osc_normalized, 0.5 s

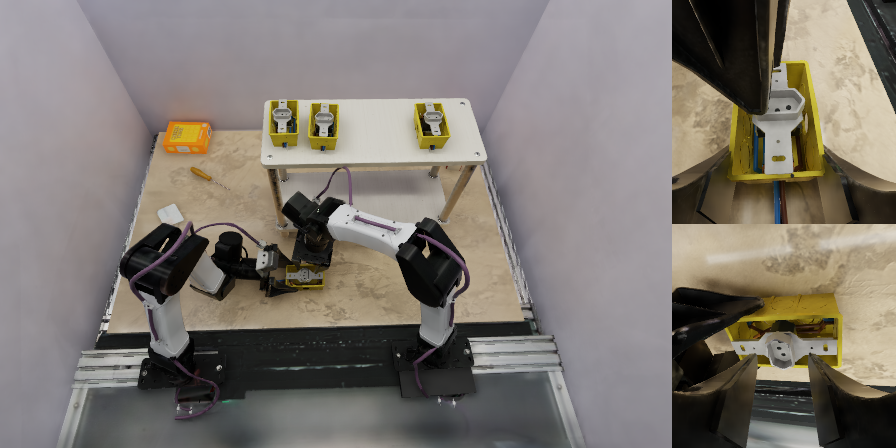R 232 -5 80, 14 15 -98, -21 -96 -18, 43. L 220 35 31, -7 -98 -18, -100 7 1, 60. Camera -166 -26 983, 50 -6 -87, -7 -100 3

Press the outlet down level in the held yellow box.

[0.012, -0.007, 0.003, -0.009, -0.009, -0.010, -0.02, 0.000, 0.000, 0.000, 0.000, 0.000, 0.000, 0.55]
